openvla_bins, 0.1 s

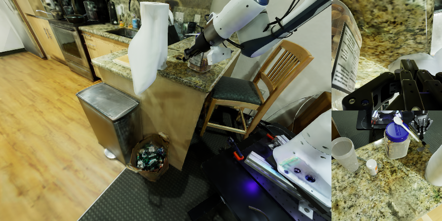R 99 -257 659, -47 17 87, -77 40 -50, 7. Camera 325, 6 -74 -67

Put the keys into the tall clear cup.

125 113 112 135 126 126 0
